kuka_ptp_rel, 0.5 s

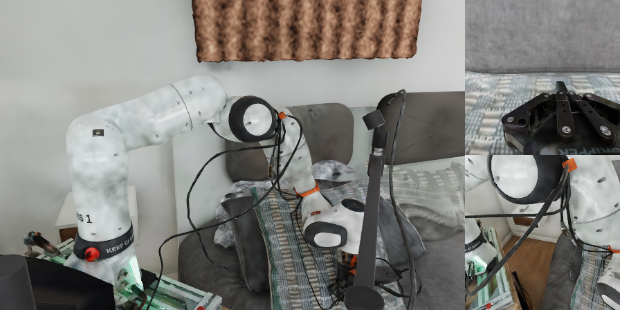R joints -36 70 -12 -87 33 159 -112, 423 -497 68, 6 -6 -100, -67 74 -9, 0. Camera -457 -546 830, 84 43 -33, 45 -89 0

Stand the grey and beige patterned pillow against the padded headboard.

PTP_REL {A1 1.35, A2 -0.02, A3 -0.06, A4 -0.12, A5 -0.04, A6 0.12, A7 1.34}
GRIP(0.1)
